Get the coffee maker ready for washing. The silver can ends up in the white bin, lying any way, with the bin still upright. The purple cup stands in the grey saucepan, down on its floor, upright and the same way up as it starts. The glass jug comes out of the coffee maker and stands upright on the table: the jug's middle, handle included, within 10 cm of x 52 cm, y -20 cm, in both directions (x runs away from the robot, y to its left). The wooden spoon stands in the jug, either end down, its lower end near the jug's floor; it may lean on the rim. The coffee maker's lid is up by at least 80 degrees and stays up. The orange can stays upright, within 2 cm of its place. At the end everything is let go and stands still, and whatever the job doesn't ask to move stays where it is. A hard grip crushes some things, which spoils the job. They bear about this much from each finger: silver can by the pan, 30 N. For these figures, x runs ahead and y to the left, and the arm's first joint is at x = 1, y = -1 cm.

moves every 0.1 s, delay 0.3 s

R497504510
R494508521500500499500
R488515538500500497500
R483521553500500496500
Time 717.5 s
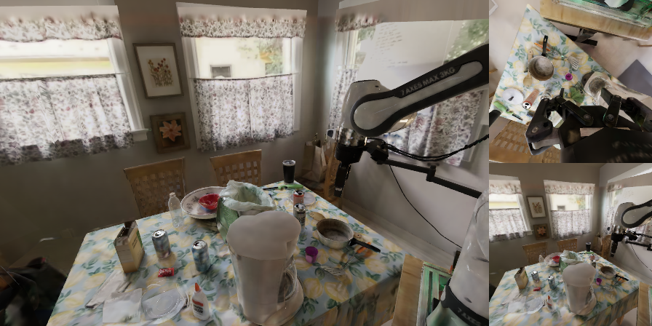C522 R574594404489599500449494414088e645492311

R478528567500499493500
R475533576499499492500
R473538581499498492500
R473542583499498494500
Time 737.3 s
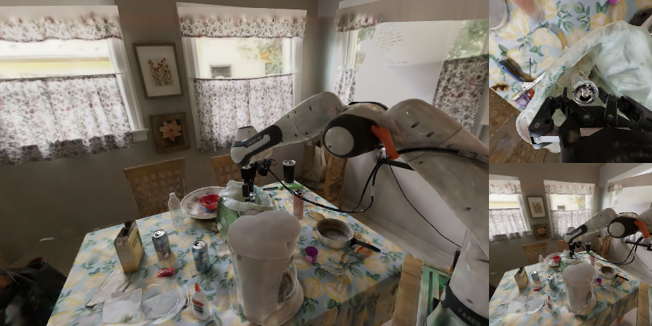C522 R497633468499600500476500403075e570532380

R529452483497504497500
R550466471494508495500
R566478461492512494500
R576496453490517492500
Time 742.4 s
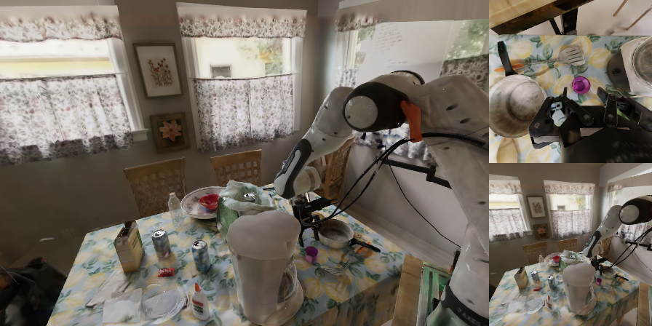C522 R558665420517591462409501459075e579516373

R500519498
R500518498
R500518498
R500518498
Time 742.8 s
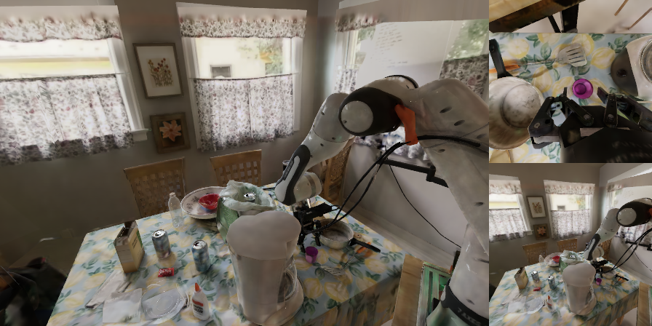C522 R559669419518591462409501459075e578518374

R500516499
R500514500
R499512500
R499511501
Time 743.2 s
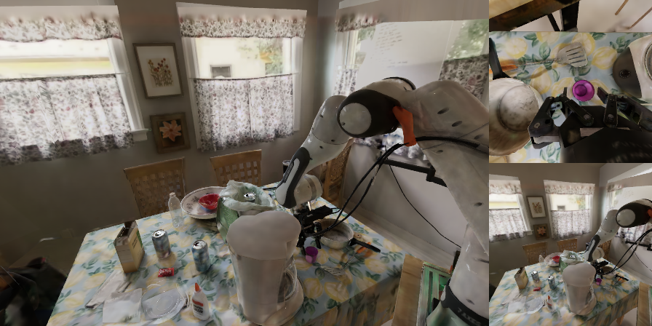C522 R560672418518591462409501459075e577519375

R499509500
R500506500
R500503501
hold
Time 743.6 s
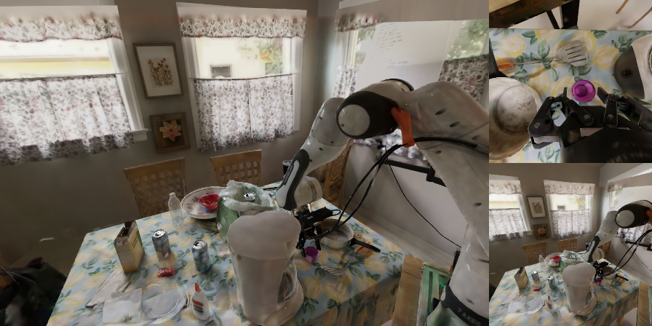C522 R559674417517591463409501459075e577520375

hold
hold
hold
hold
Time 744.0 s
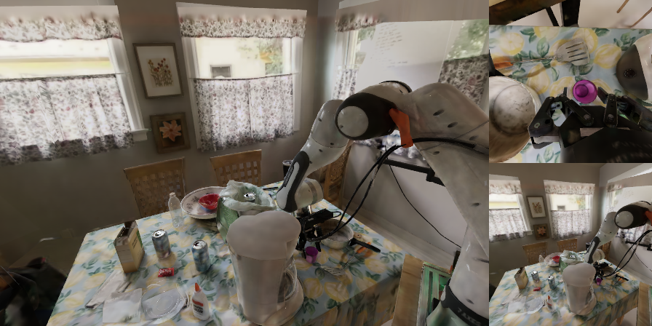C522 R560675418517592463409500458075e577520376

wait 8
R500499499500500499460
R500499499500500499460
R500499499500500499460
R500499499500500499460
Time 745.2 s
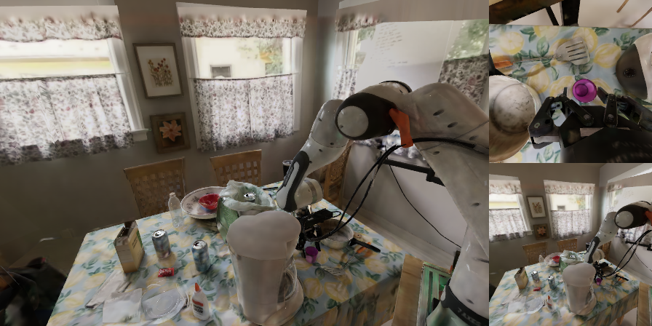C522 R559675418517592464409500458073e577520376

R501499499500500499460
R501499499500500499460
R501499499500500499460
R501499499500500499460
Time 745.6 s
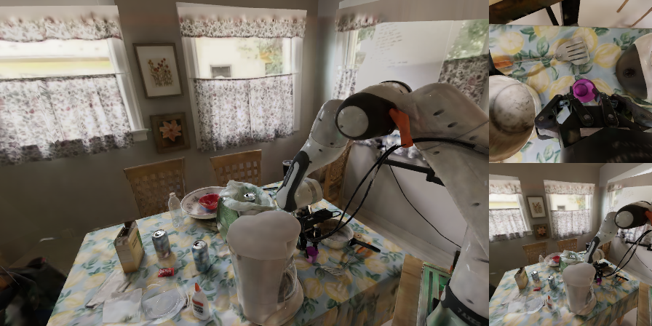C522 R559675418517592464409500458049e577520376

hold
hold
R502499500
R502499501
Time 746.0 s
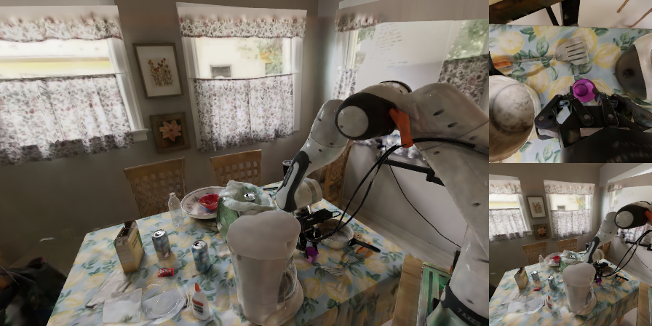C522 R559675418517592464409500458049e576520376

R502499501
R502499501
hold
hold
R501486500
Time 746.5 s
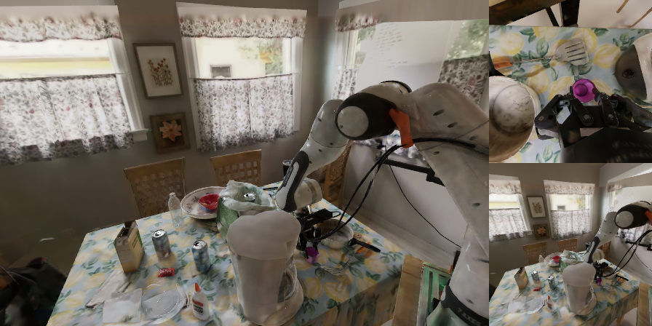C522 R559675417517591463409501458049e577520376

R501473500
R508454506499498500490
R516440511499496500490
R531435522499496500490
R542436530500496501490
R553448537500496502490
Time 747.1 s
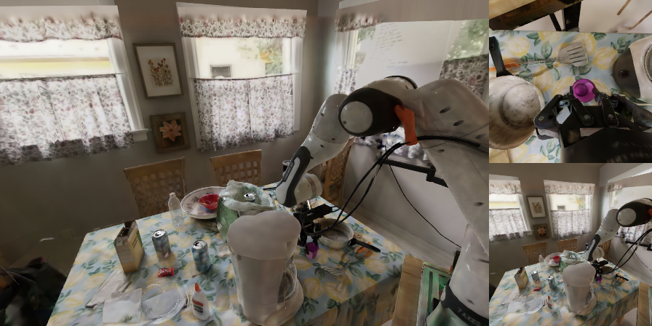C522 R560668419519591463410502457049e579517374

R560460542500495503490
R561481544500494503490
R559497545499492503490
R548514539499491502490
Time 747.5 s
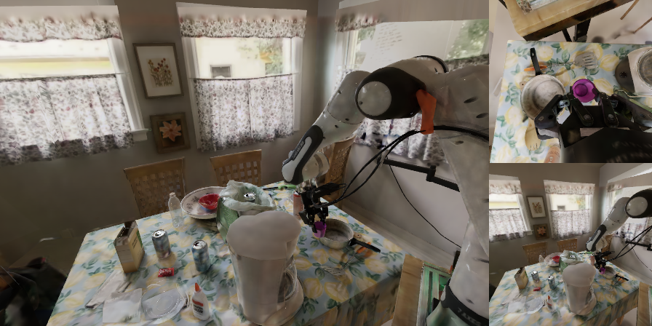C522 R572649429522591464411504455049e587508371

R538526534498490502490
R523534526498490501490
R512538521499491501490
R503531516500493501490
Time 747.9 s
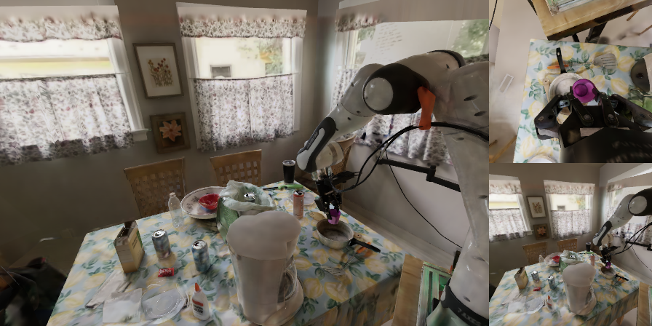C522 R590645440521591466412502452049e593507374

R499523513501494501490
R497515511501495502490
R496511510501496503490
R497509509501496503490
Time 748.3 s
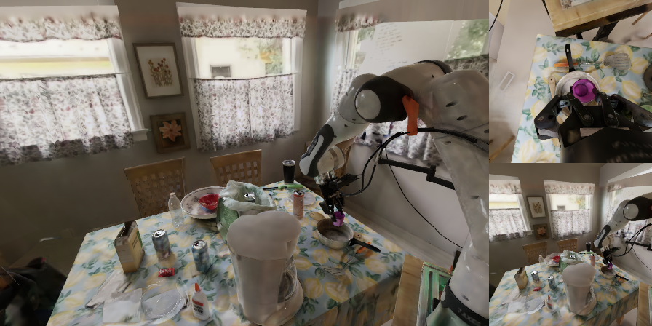C522 R595651444524591465415502448049e592512378

R497509509501496503490
R498509507500497502490
R499508505
R500506503
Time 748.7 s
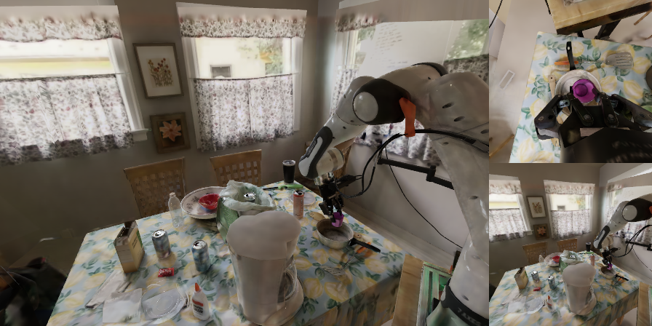C522 R595652445524591466416502446049e591513379

R499503502
hold
R498498499
R499498499
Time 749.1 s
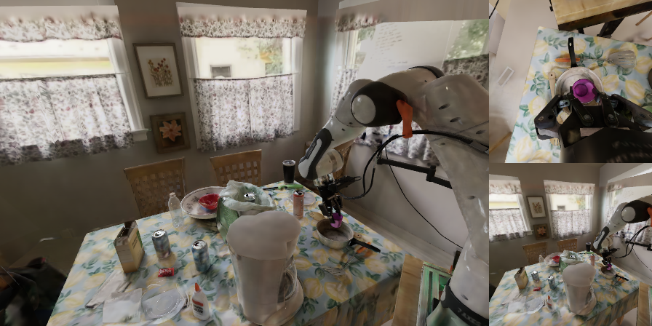C522 R595655446524591466417501444049e591515381

R499498498
R499498498
R499498498
R499498498
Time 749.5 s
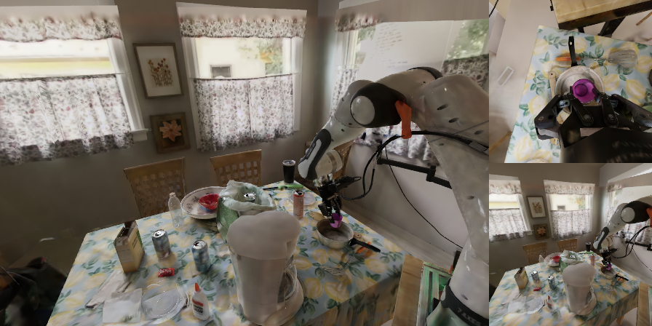C522 R595655447524591466417501444049e591515381

R499498498
R499498498
R500498498
R500498498
R500498498
R500498498
R500498498
R501498498
R501499498
R501499498
R501500498
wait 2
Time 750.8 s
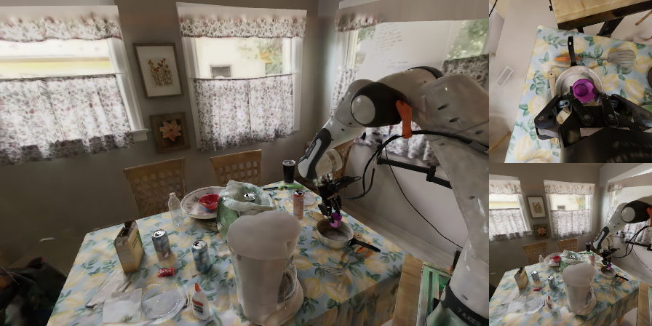C522 R594655447523591466417500444049e591515381

hold
hold
hold
hold
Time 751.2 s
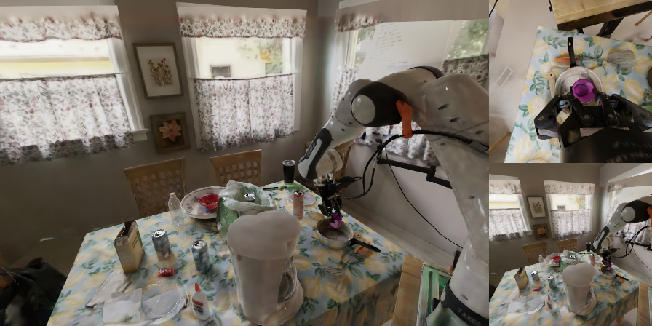C522 R595655446523591466417500444049e591515381

R501506504
R501513508501500500490
R501526508
R501536508
R501542508
R500542508
R499538509
R498532511
R497527511
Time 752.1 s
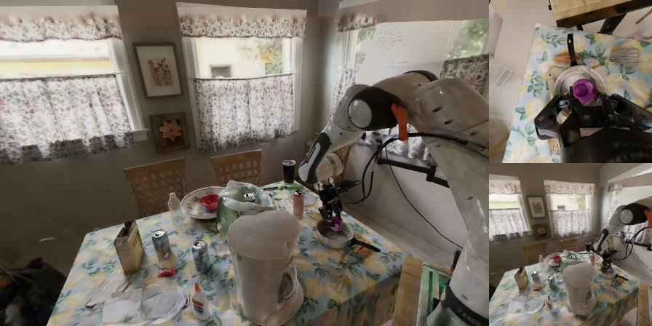C522 R595660446523591466417501445049e590517383

R497524511
R497519511
R497519510
R497519510
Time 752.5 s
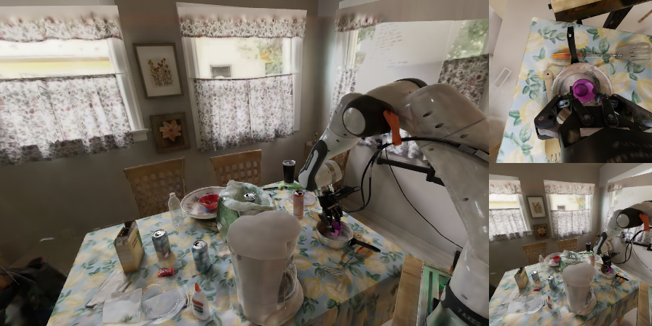C522 R596667445524591466417501445049e588522386

R497520509
R497521509
R497519509
R497516509
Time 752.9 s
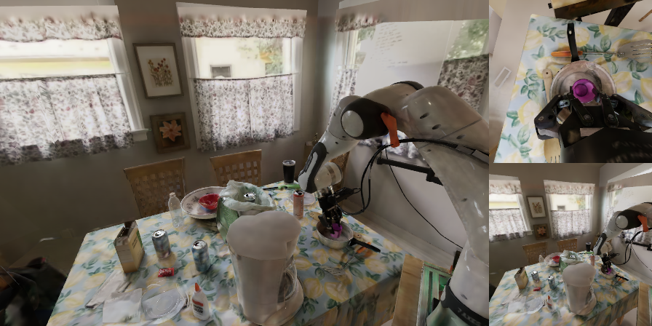C522 R596669446524591466417502445049e588523387

R497514509
R497512509
R497511509
R497511508
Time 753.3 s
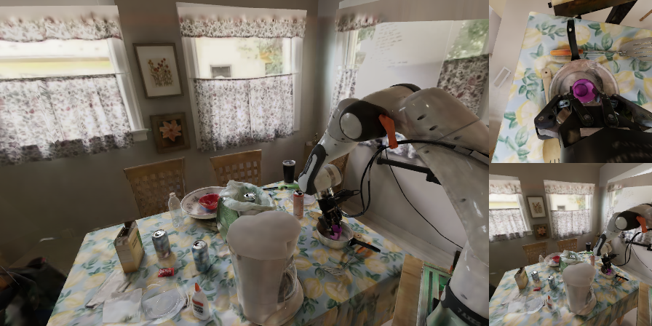C522 R596671446524591466417502445049e587525387

R498511507
R499509505
R500505503
R499501501
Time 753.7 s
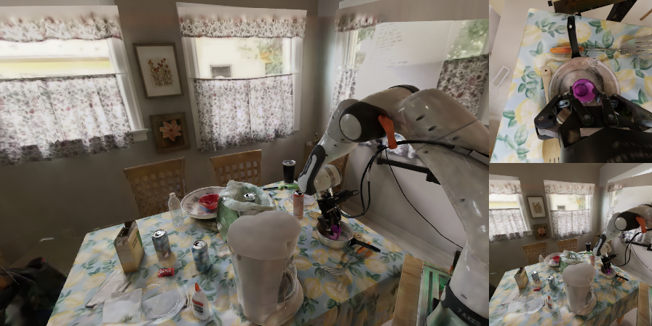C522 R595672447524591467417501445049e588526388

R499499500
hold
hold
hold
